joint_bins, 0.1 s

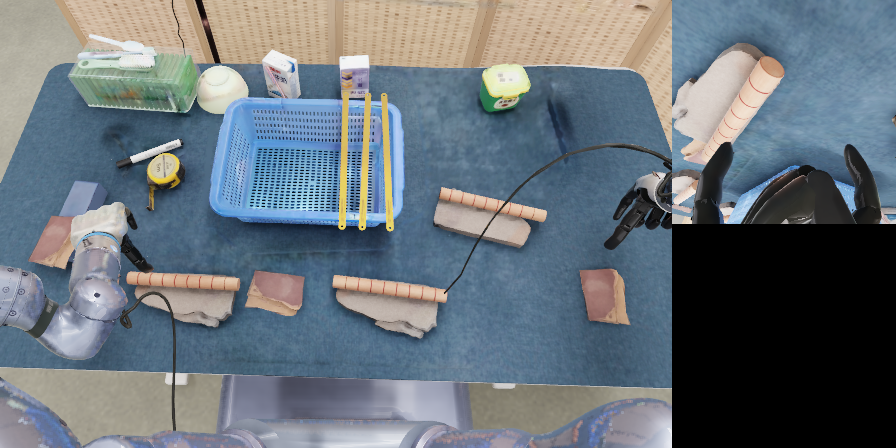R joints 51 -41 16 -95 68 38 -99, 365 -450 122, -6 57 -82, 73 -53 -42, 91, tips -37 79 130, -49 153 135, -46 76 90, -56 72 72, -63 75 50. L joints -45 -69 -13 -121 -4 80 39, 356 358 82, 15 -47 -87, 88 47 -11, 89, tips 30 77 130, 44 152 136, 39 78 83, 46 78 64, 56 80 46. Camera 18 2 826, 46 1 -89, 0 -100 -2

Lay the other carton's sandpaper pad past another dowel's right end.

128 128 128 128 128 128 128 252 128 128 128 128 128 128 128 128 128 128 128 128 128 128 128 122 124 120 150 99 133 132 254 128 128 128 128 128 128 128 128 128 128 128 128 128 128 128
